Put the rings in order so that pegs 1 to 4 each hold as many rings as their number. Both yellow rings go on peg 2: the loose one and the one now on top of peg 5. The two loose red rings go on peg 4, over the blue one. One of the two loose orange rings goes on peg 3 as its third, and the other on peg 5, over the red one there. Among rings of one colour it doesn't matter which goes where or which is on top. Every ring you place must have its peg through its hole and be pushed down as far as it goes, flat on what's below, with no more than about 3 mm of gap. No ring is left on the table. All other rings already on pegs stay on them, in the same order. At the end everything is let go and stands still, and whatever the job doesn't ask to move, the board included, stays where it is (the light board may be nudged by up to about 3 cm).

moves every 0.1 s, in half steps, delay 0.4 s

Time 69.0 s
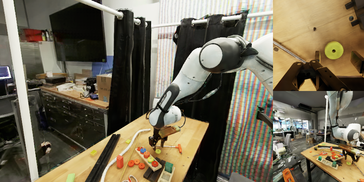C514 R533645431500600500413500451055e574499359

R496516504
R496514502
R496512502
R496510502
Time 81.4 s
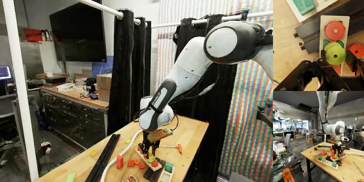C514 R518638406506600493413502450036e569491347

R498504506
R498506504
R500506504
R500510502
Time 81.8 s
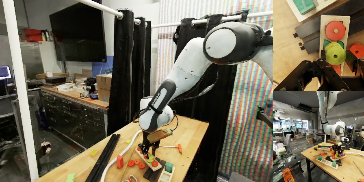C514 R517639406506600493413502450036e569492348

R502512500
R502510500
R500510502
R500506502
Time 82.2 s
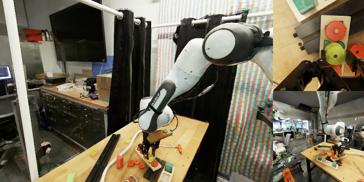C514 R517640406506600493413502450036e568492348

R500504504
R500504504
R500504504
R500504502
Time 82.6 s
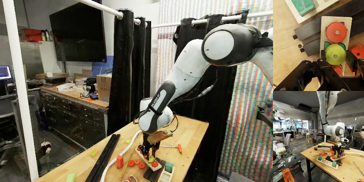C514 R518641406506600492413502450036e568492348

hold
hold
R502502498
R504502498
R504502498
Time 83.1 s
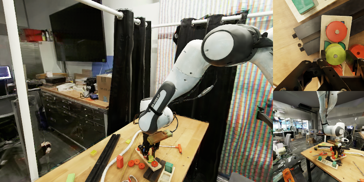C514 R517641407506600493413501450036e568493349

R504500498
R504498498
R504498498500500500514
R504498498500500500513
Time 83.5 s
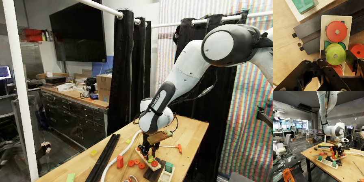C514 R517641407505600493413501450036e568493349

R504498498500500500513
R502498498500500500509
R500496498
R498494498
R498494498
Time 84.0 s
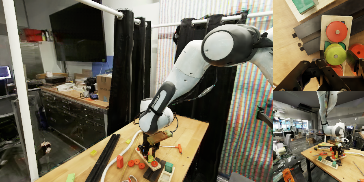C514 R518641407505600494413501451047e568493349

R498494498
R498494498
R498494500
R500494500
R500494500
R500494500
R500494500
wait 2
R502500496
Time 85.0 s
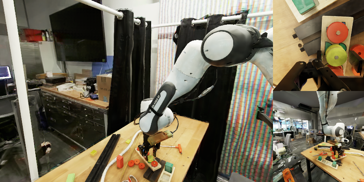C514 R518641407505600494413501450049e568493349

R502500496
R502500496
R502500496
R502500496
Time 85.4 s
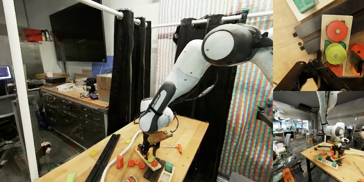C514 R518641407505600494413501450049e568492348

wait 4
R502482498
R502466496
R494450498
R486440498500496498500
R470452497500480496506
R456466497500466492506
R442484500500454490505
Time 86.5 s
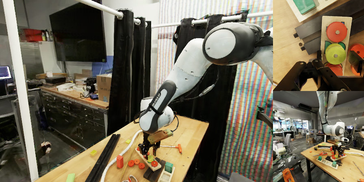C514 R518638407505600494413502450049e569491347

R434498504500450488500
R430508508500448488500
R428516512500448488500
R428522514502448488500
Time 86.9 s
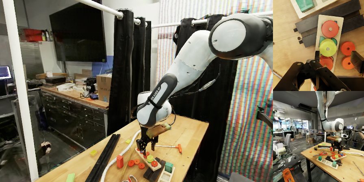C514 R513630405509599494421503439055e569488344

R425524516502448488500
R425524516500446488500
R423524516500446488500
R425526516500446488500
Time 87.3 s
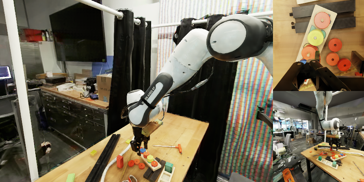C514 R504628403515599498440507420055e565490343

R427528516502448488500
R439540518502456490500
R449550518502464492500
R467562521500478494500
